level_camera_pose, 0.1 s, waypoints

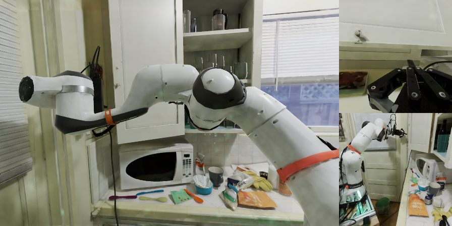R -313 35 744, 19 19 96, 7 98 -21, 0. Camera 563, 0 9 100, 100 2 0
R422509436519519596507598479000

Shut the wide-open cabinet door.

R423508435520519596506598479000
